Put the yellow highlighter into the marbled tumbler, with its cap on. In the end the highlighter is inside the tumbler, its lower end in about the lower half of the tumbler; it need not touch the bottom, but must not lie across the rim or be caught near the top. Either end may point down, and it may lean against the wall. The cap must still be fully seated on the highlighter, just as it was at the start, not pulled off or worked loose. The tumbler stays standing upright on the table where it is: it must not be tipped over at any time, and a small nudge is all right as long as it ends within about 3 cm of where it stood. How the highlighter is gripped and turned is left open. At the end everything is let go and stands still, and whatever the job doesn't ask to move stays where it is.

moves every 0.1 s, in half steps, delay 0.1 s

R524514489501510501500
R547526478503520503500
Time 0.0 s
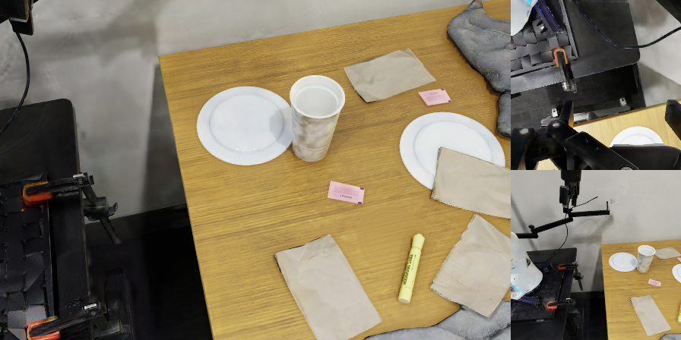C558 R432610378475597499500501600088e356510313

R571538467506530503500
R561532472504526504500
R564534472504528504500
R570536472504528504500
R579542467506532505500
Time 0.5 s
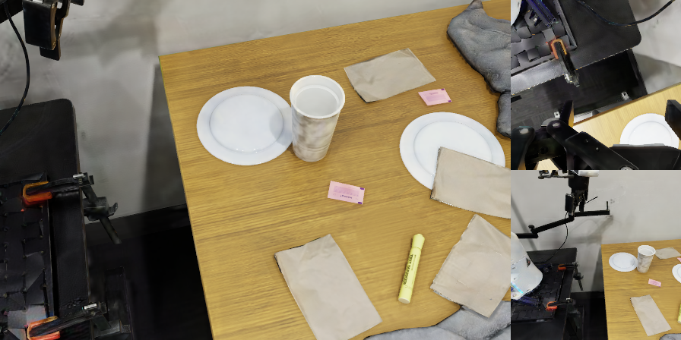C558 R442615374474596505515499599088e361508316

R561532475504526504500
R563534473504528504500
R570534475504530504500
R581538471506534505500
R564528480506526505500
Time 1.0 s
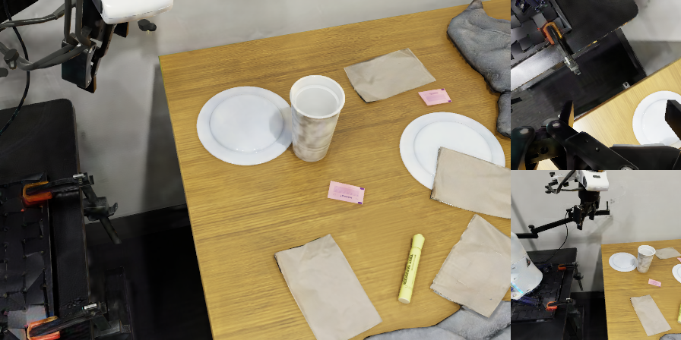C558 R452622369474596511529497596088e369505320

R567530480506528505500
R574532481506530505500
R584536474509534505500
R567528480506528505500
R571532479506528505500
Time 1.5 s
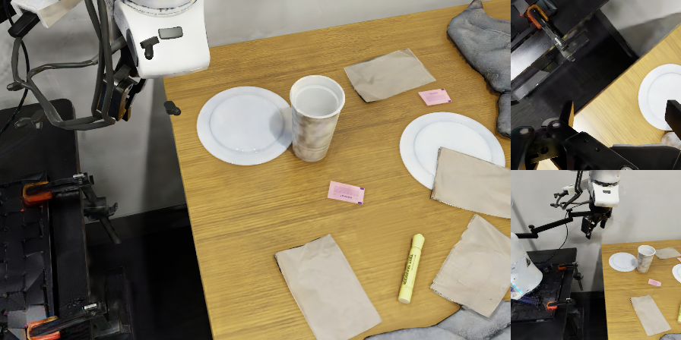C558 R464629363475595520547494588088e382503323

R577534478506530505500
R587540474507534504500
R568530479506528505500
R570534477506528505500
R577536476506530505500
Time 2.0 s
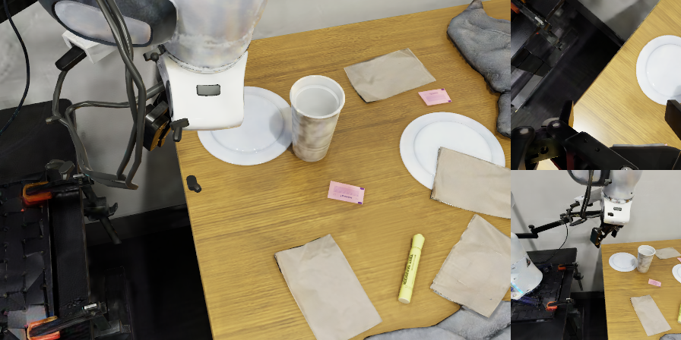C558 R474635358476593527560492580088e394502324

R587540471507534504500
R568532476504528504500
R573536474504528504500
R577538473506530505500
R587542471507534504500
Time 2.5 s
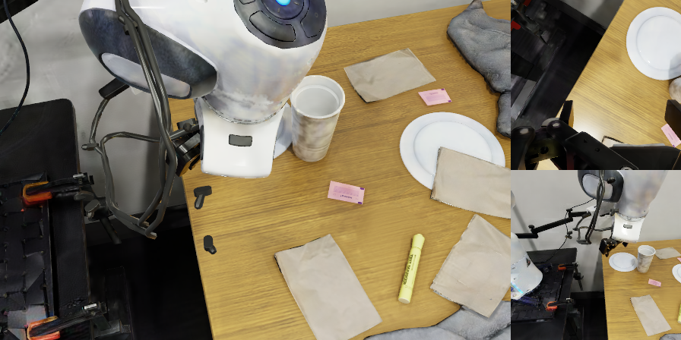C558 R486642353480592534574492567088e408505324

R568534476504528504500
R571538473504528504500
R577538473506530505500
R588542470507534504500
R571534473504528504500
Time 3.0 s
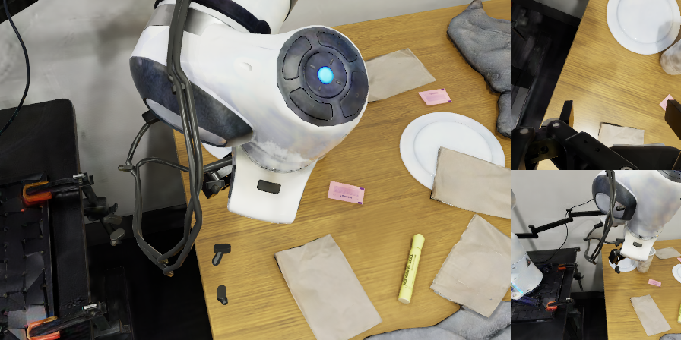C558 R497648348484590540584491553088e420508323

R572538472504528504500
R578542471504532504500
R588544470507536504500
R570536475506526503500
R572540472506528503500
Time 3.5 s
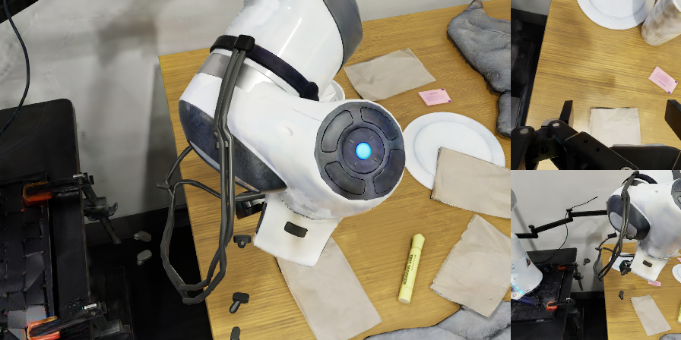C558 R509655343490589545592492537088e431514322

R578542469504530504500
R588546467507534504500
R571536473504526504500
R572540472506528503500
R577542470507532504500
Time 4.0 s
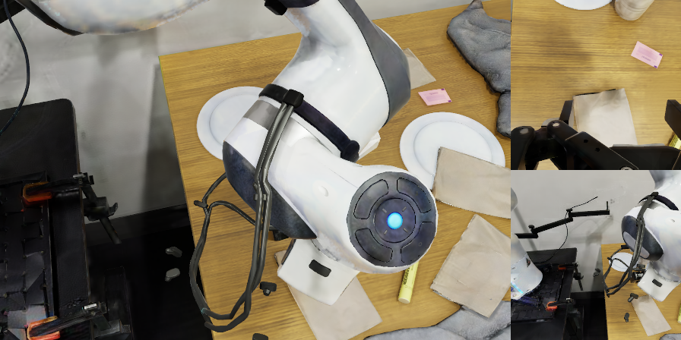C558 R520663338496587549597493522088e441521320

R586548465507536504500
R570538472504528504500
R571542470504528504500
R577544470506530503500
R588548467507536504500
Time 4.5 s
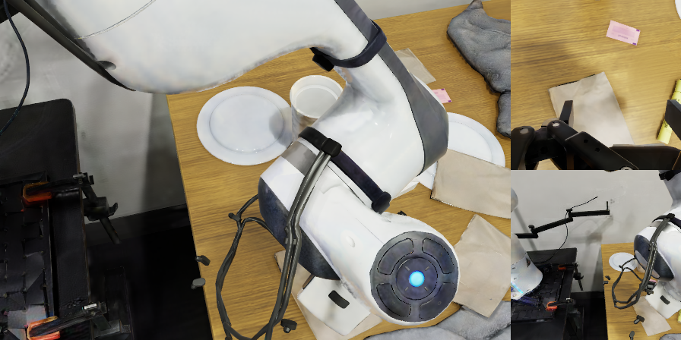C558 R530670333502585552600495505088e449529317

R570538472506528503500
R571544470506528503500
R577548470506530503500
R582550470506534503500
R570540475506528503500
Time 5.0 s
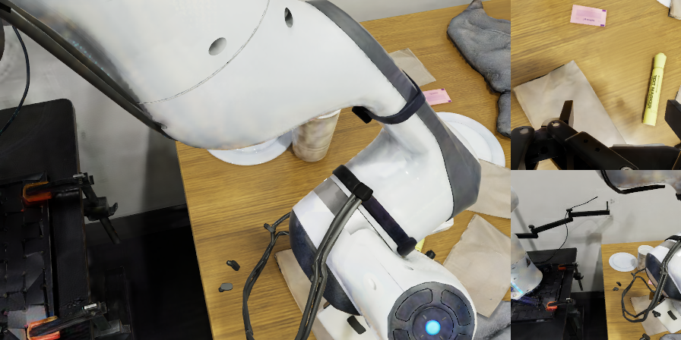C558 R541678328510584553599497487088e456538315

R563538476506524503500
R557534479504522501500
R554528479504522501500
R549526482504520501500
R543520486506518500500
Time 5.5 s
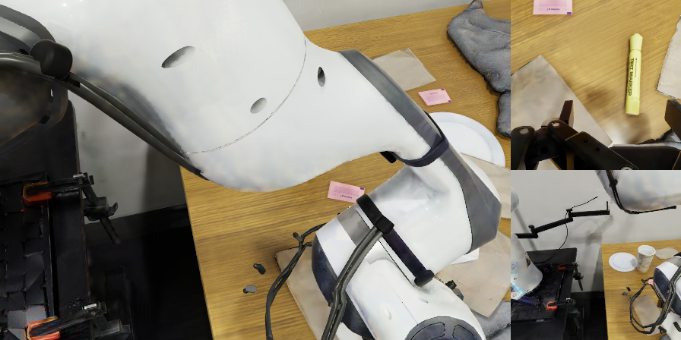C558 R549684325514583553597499476088e461545313

R539516487504514498500
R535514489503514500500
R534512490503512500500
R532512492503512500500
R532512492503512500500
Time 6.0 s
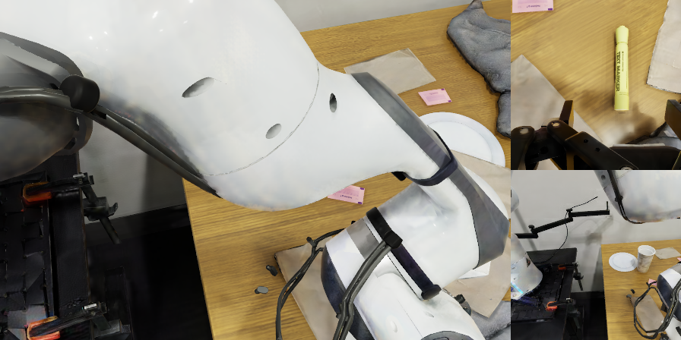C558 R553688323517583553595500469088e463550312

R527508492503510500500
R522504493504510498500
R520500494504508498500
R517498494504506498500
R517496496501506499500
